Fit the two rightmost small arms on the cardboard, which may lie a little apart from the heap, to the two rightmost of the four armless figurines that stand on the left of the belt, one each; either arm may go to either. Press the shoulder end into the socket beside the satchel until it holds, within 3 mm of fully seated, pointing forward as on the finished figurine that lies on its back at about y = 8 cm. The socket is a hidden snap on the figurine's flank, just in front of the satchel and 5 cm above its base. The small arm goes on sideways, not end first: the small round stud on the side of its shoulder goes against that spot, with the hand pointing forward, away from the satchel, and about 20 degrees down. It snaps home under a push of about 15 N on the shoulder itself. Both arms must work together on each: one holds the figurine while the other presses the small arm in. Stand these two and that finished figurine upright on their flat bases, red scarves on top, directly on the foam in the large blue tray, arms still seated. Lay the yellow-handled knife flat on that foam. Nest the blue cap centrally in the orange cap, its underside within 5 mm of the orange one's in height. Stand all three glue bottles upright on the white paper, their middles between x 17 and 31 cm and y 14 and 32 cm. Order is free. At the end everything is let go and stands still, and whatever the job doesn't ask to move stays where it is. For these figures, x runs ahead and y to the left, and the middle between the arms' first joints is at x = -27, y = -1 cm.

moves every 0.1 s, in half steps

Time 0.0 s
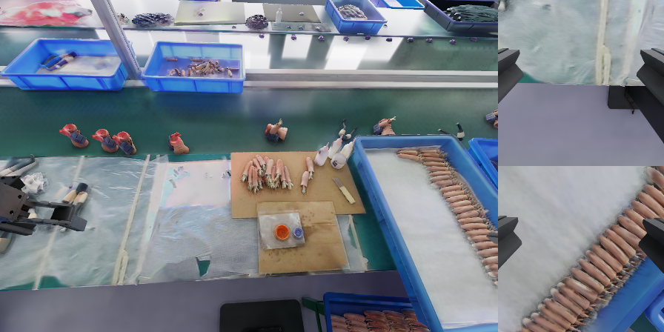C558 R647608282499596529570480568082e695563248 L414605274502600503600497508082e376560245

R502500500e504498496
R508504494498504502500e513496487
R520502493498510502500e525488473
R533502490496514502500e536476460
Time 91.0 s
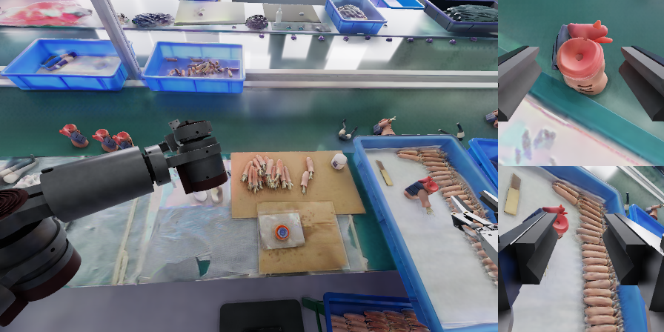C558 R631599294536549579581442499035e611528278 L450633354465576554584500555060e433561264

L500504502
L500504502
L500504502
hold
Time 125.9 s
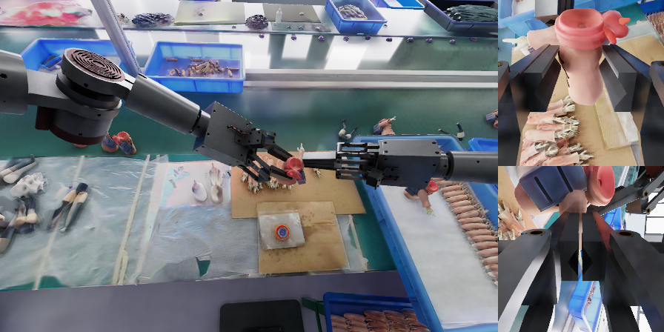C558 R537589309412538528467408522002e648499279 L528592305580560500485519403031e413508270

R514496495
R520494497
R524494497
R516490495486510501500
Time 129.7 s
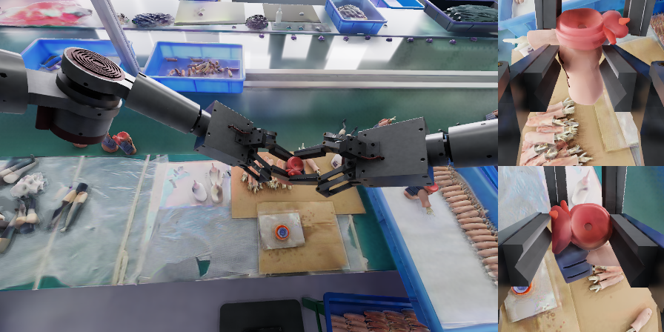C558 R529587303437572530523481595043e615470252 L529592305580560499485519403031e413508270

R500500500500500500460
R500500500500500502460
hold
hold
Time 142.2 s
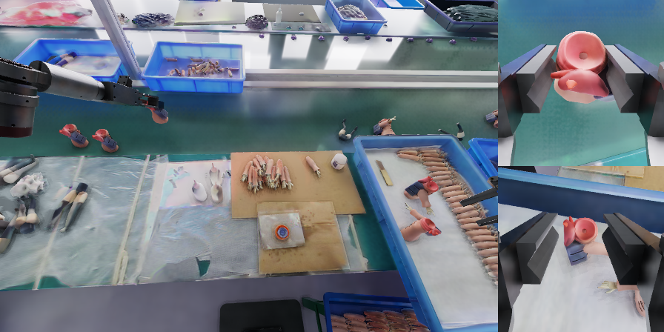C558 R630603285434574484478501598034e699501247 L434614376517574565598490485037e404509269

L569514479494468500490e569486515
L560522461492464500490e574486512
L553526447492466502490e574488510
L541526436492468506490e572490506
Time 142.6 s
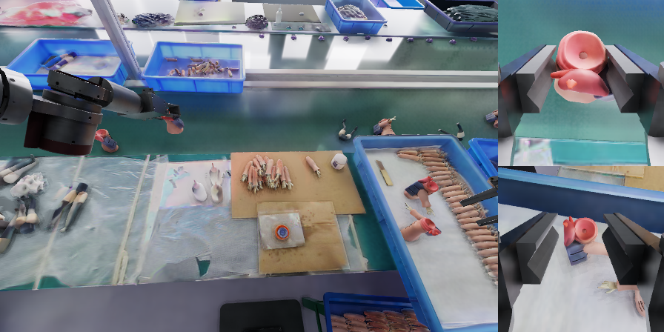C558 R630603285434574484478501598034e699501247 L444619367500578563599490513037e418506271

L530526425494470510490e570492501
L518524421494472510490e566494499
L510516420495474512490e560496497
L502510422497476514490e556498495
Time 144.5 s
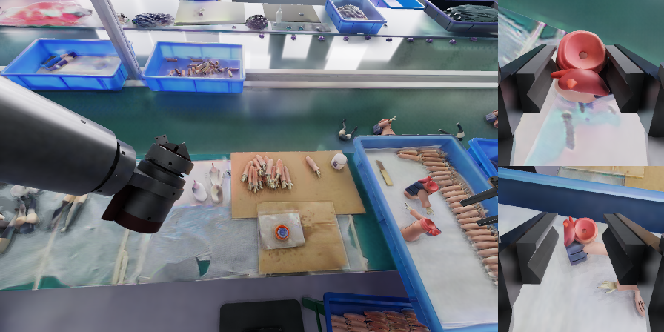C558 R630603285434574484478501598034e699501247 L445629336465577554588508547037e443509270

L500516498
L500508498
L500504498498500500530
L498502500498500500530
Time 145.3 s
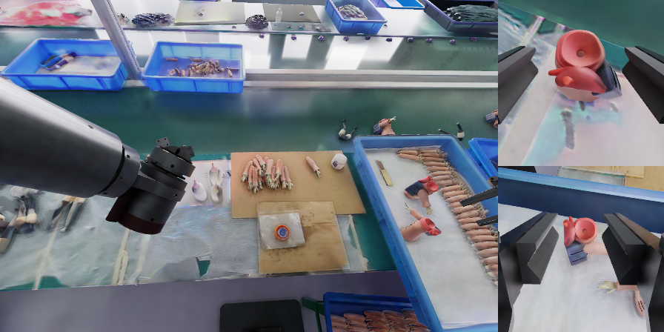C558 R630603285434574484478501598034e699501247 L445631336465577553588508547065e443510270

hold
L509472488
L515442477
L517418483502500500491
L513410487502500500491
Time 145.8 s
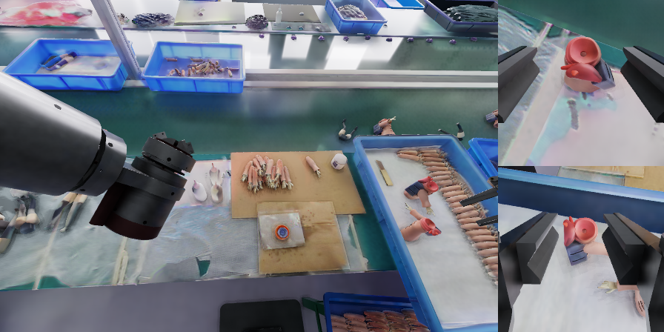C558 R630603285434574484478501598034e699501247 L448619331464577553588509547060e443502268

L506444494500500498494
L502482502
hold
hold
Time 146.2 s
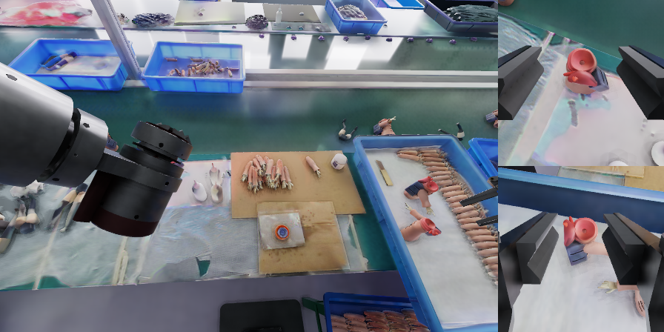C558 R630603285434574484478501598034e699501247 L448614332465577553588508547057e441497266

hold
L492506502504516498500
L482512501506530496500
L484510499502520500500
L488508503502520498500
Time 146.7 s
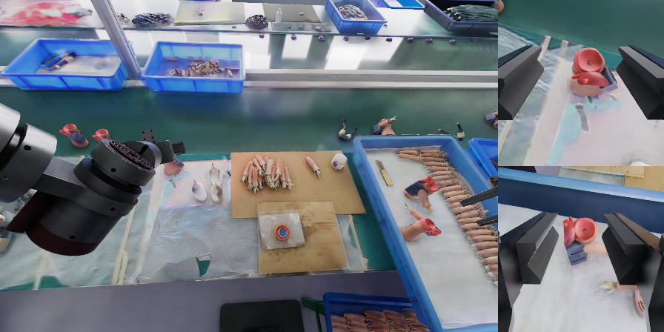C558 R630603285434574484478501598034e699501247 L446616332475576560594505533057e431497268

L486512501504528496500
L484510499502520498500
L488508499502524496500
L492506502504534496500e380538494
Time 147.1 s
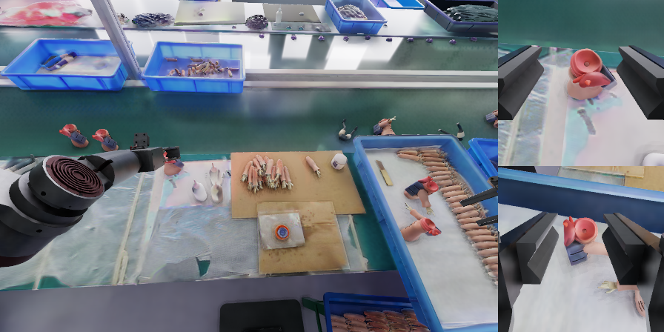C558 R630603285434574484478501598034e699501247 L445617332490575566599503512057e414500268

L488508499504534494500
L486510499504532492500
L486508499506534494500
L488508499506534494500
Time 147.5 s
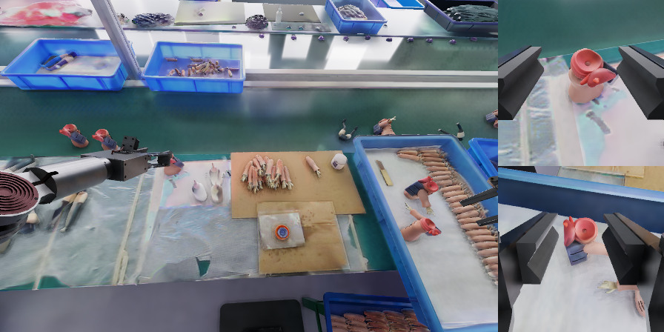C558 R630603285434574484478501598034e699501247 L443618332511572569599500484057e388510262

L488508499504534494500
L486506501504534494500
L486506501504532494500
L488506499504532494500
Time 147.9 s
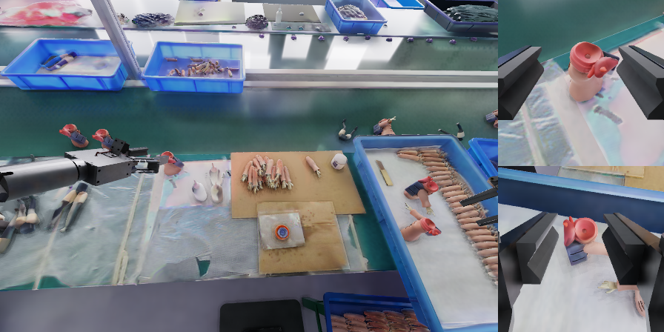C558 R630603285434574484478501598034e699501247 L442620332532569565591498458057e371518249

L490504500504518496500
L488508497502516498500
L494506498502526498500
L490510498502522498500
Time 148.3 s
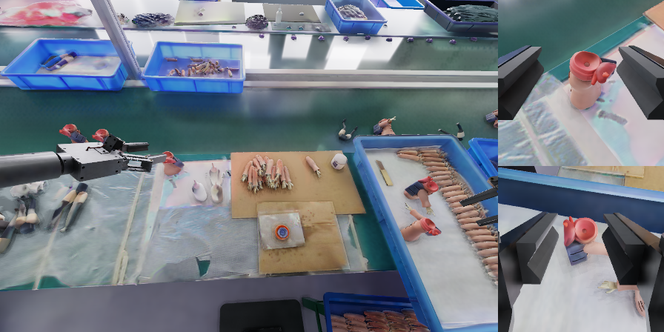C558 R630603285434574484478501598034e699501247 L441618334544565562582497444057e364526240

L487526485500520500500
L491530480498520500500
L491530480496518496500
L495524486496514496500
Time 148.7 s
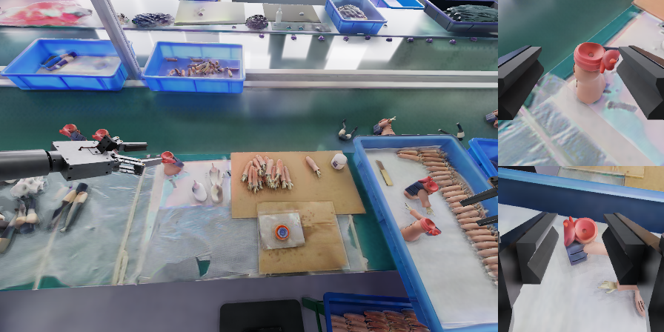C558 R630603285434574484478501598034e699501247 L439621333553564556573499432057e361537233

L499518488496512496500
L498508494500516498500
L498508496500516498500
L498506498500516496500
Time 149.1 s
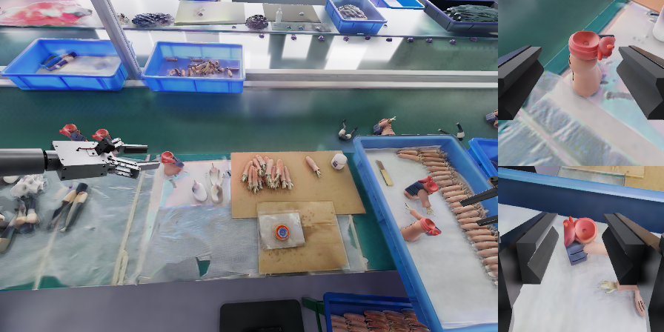C558 R630603285434574484478501598034e699501247 L439623332560563549564499423057e362541233

L500504498500512496500
L500504498500512498500
L498504498502514498500
L498502500502516498500
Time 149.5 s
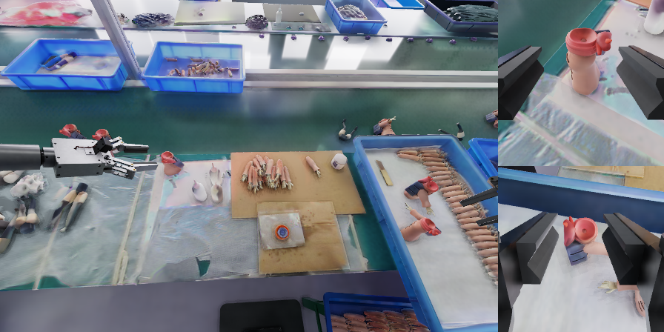C558 R630603285434574484478501598034e699501247 L438623331566561543555499417057e364544235

L500502500502516498500
L500500502502512498500
hold
hold
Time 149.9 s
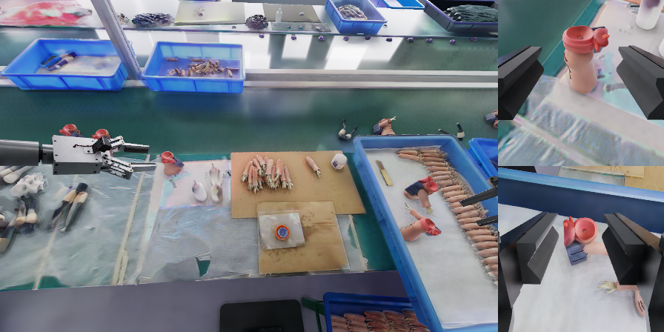C558 R630603285434574484478501598034e699501247 L438624331570560539550499413057e366546238

hold
hold
L506512502
L510522506
L514524507
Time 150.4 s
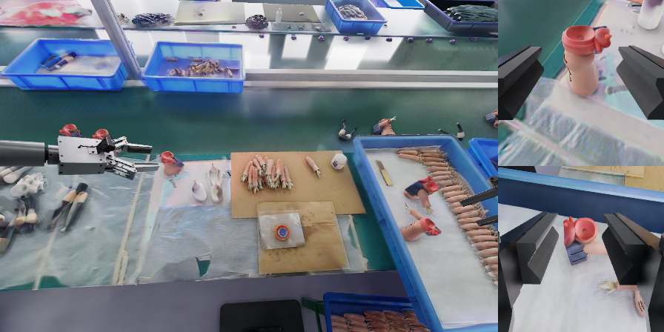C558 R630603285434574484478501598034e699501247 L440626332570560539549499413057e367547239

L514526507
L514526507
L512522505
L514518505
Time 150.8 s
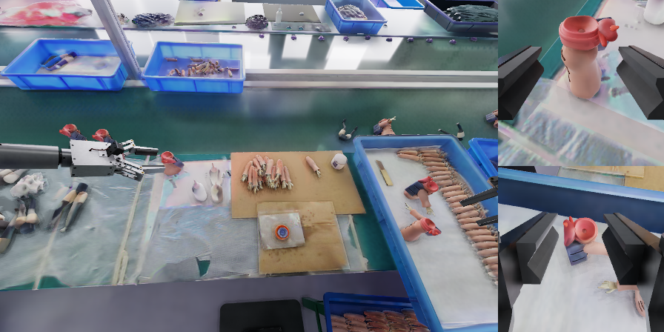C558 R630603285434574484478501598034e699501247 L442630334570560539549499413057e370550241

L518520509
L520520509
L516514505
L510508502
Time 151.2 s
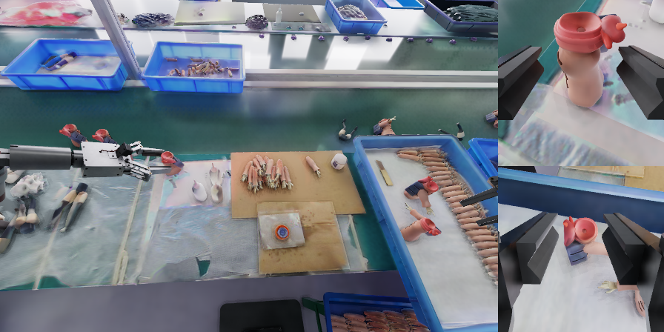C558 R630603285434574484478501598034e699501247 L445634335570560539549499413057e373553243

L506506502
L502504502502502500460
L500500500502502500460
L500500500500500500460
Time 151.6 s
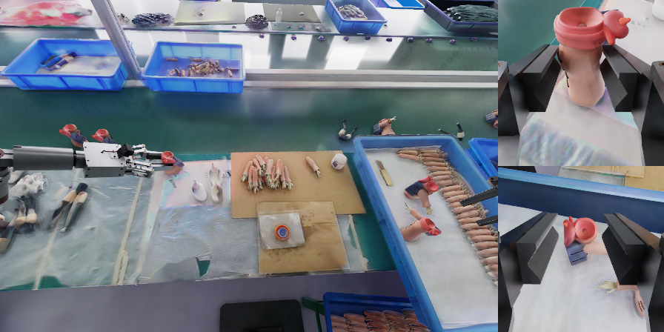C558 R630603285434574484478501598034e699501247 L445635336570560539549500413032e373553243

L500500500500500500469
L500500500500500500469
L500500500500500500469
L488460493
L475420487
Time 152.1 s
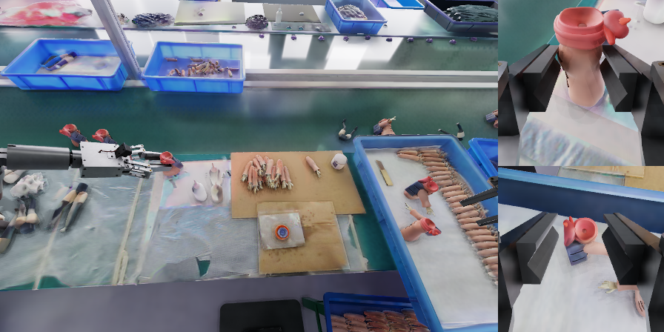C558 R630603285434574484478501598034e699501247 L444630334570560538549498413032e371550242

L465404488
L464400490
L478442497
L492482504
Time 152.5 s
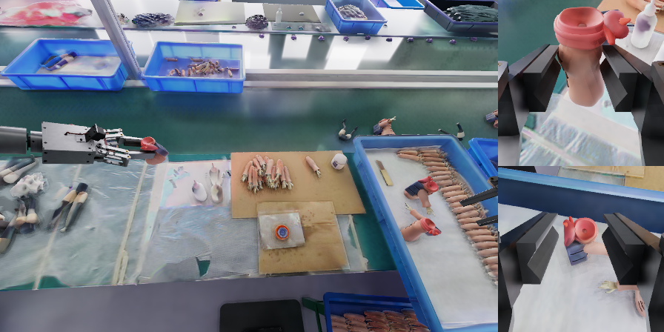C558 R630603285434574484478501598034e699501247 L439614332570560539549499413032e365541238

hold
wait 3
R496500504e500498500
R489506511504500500500e496500506
R479512523506500498500e491502514
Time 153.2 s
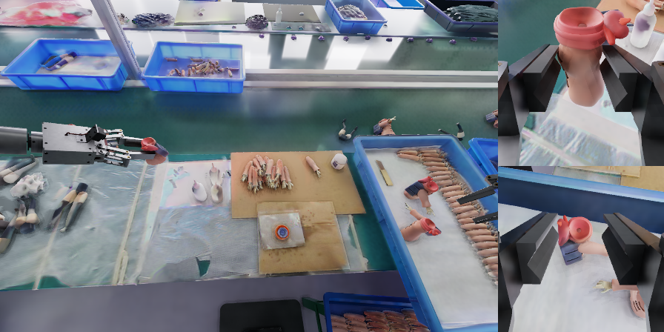C558 R629604288434574486479499598034e698502249 L439614332570560539549499413032e365541238

R464516534508502498500e485504521
R452522542512502501500e481508529
R440526547512500503500e476514537
R427532550512502505500e472520545
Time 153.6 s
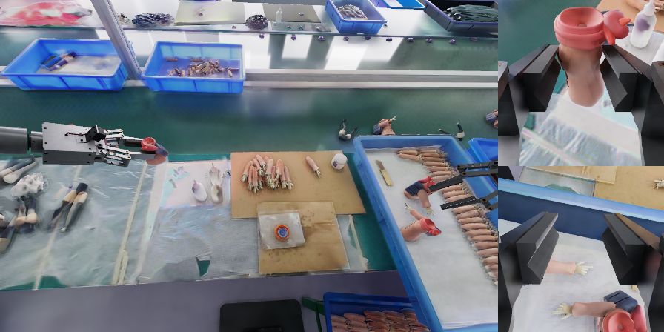C558 R617608298433574494480490597034e694504255 L439614332570560539549499413032e365541238

R413536552514504505500e468526546
R399534551516504507500e466532546
R385532548515504511500e461542550
R378534544513506515500e459552550
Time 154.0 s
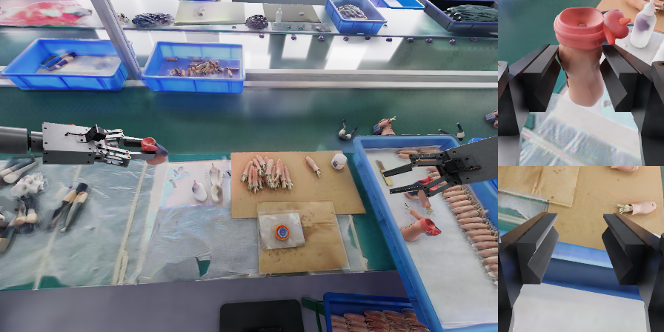C558 R595614310428569506485476596034e687511264 L439614332570560539549499413032e365541238

R370532538511508519500e458562546
R366528531509512520500e458570542
R365522525509516522500e458578534
R369514524507522524500e459586528
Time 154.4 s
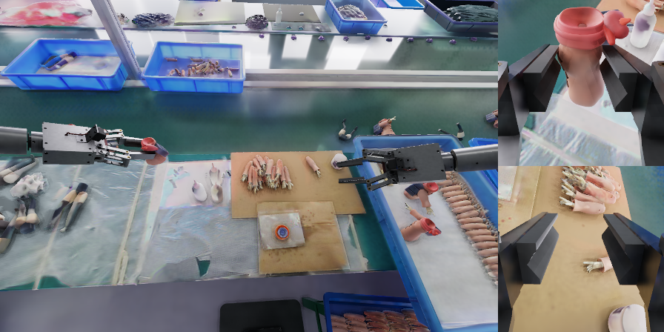C558 R566618319419555520501467594034e678526273 L439614332570560539549499413032e365541238

R381510522503526526500e459592518
R393506521501528526500e459596510
R411506522499532526500e460600500
R431504525497536526500e465602488
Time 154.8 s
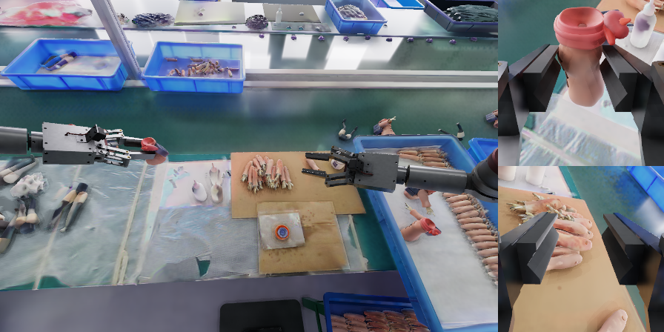C558 R545617326417538541529467590034e670546274 L439614332570560539549499413032e365541238

R457512528487542527500e467600478
R479514529489542523500e469596470
R503522528487544519500e474590465
R523530529485544515500e476582459
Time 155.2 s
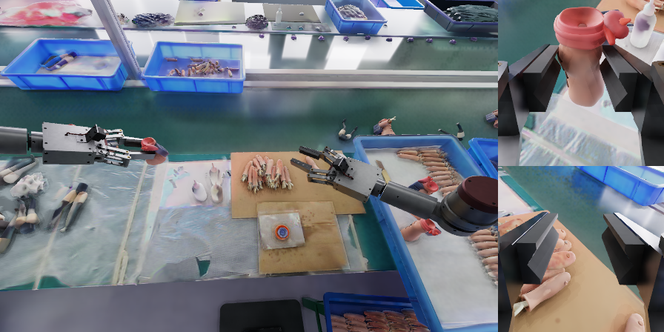C558 R542619334428529564561482577034e664565268 L439614332570560539549499413032e365541238

R537538524485544513500e478576455
R549542518483542511500e480568455
R554546511484538507500e484558455
R558544507486536507500e486548457
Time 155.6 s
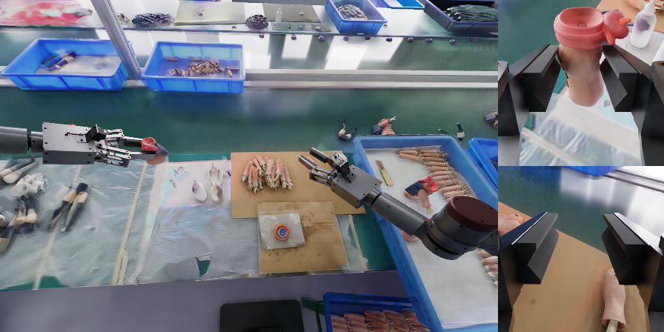C558 R553626339448532580583494556034e660578260 L439614332570560539549499413032e365541238

R554542499488530505500e488540461
R546536496490524502500e492530470
R536528496492518502500e493522478
R520516497494510502500e497512486
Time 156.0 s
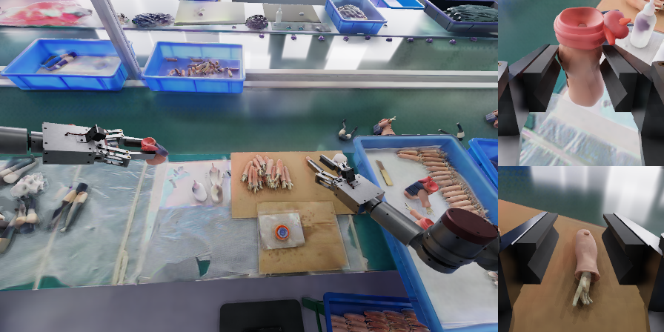C558 R562633339461536585591499542034e658584254 L439614332570560539549499413032e365541238

R506506498e498504494
hold
hold
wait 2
R502512502
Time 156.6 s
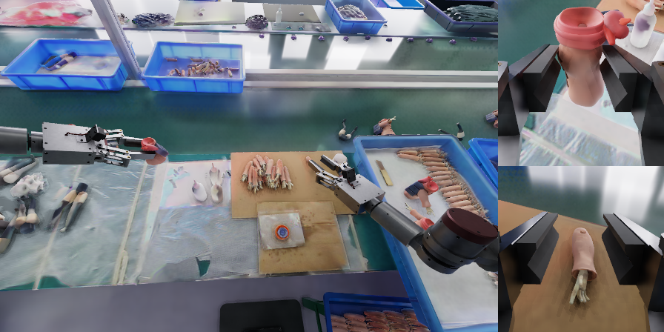C558 R562633339462537585591500541034e658585253 L439614332570560539549499413032e365541238

R502524506
R502526506
R500524506
R498524508
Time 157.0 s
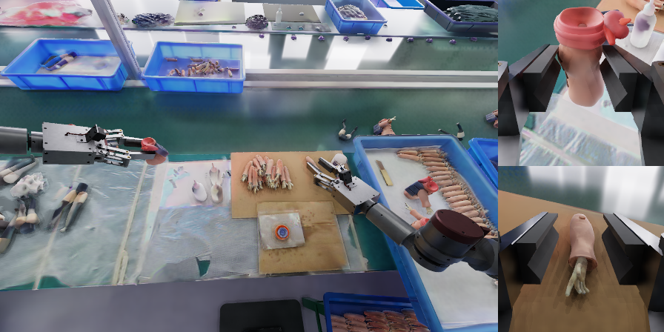C558 R562638341462537585591500541034e657586252 L439614332570560539549499413032e365541238

R496518506
R496510502
R498506502
R500504500500500500466
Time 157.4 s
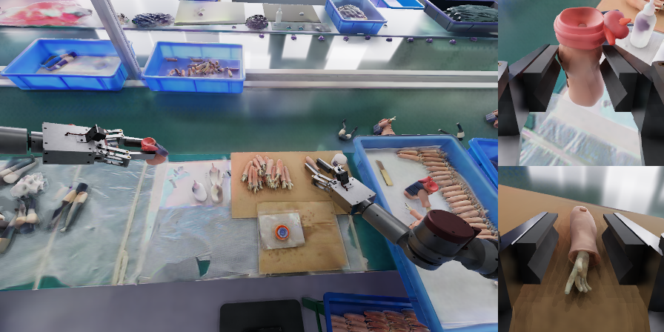C558 R562640341462537585591500541027e655587251 L439614332570560539549499413032e365541238

R500502500500500500466
R500500500500500500480
R500500500500500500482
R500500500500500500482
R500500500500500500482
R500458500
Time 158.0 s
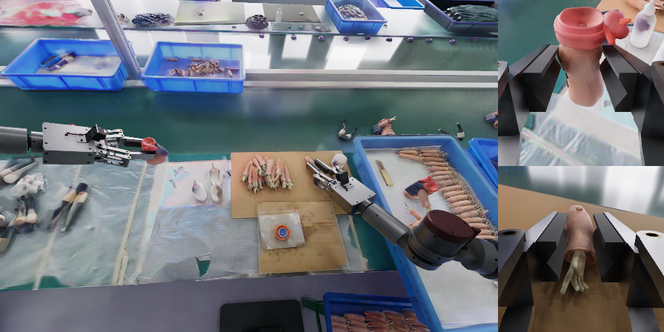C558 R562640341462538584591500541019e655586252 L439614332570560539549499413032e365541238

R500416500
R502442504
R502482506
hold
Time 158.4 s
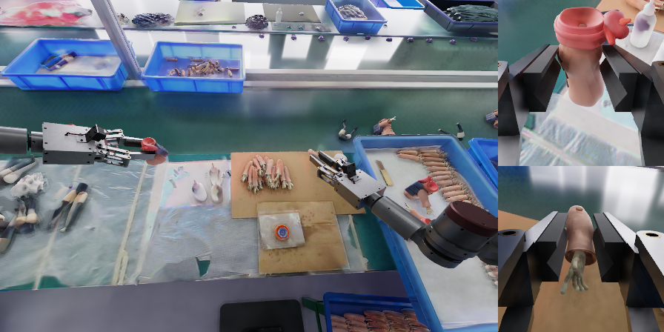C558 R561629341461536585591500542019e658583255 L439614332570560539549499413032e365541238

hold
hold
R502502500484516537490
R500502500466534574490
R502506496462538582490
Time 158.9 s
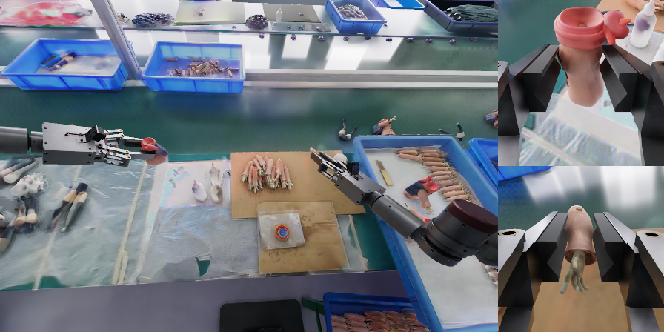C558 R562629342462536585589539523019e657587250 L439614332570560539549499413032e365541238

R500504494462536584490
R500506494462536582490
R500506496462536582490
R498506496462536584490
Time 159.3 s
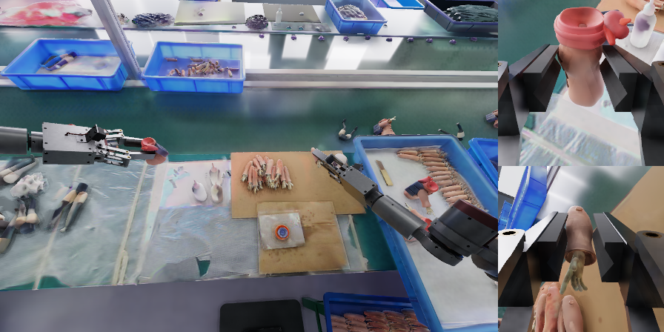C558 R562630342462536585546587483019e654594239 L439614332570560539549499413032e365541238

R500506496462538582490
R500506494462538582490
R498504494462536584490
R498504496462536584490
